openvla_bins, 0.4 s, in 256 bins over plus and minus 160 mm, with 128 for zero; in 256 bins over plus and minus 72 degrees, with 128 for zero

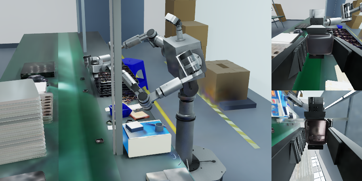R -260 -153 2250, 32 8 -94, -8 -99 -11, 36. L -249 -150 2236, -33 -8 94, 94 -11 32, 44. Base. Head 0 55. Camera 931, 0 -94 -34

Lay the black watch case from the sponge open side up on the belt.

128 128 128 128 128 128 95 128 128 128 128 128 128 219 128 128 128 128 128
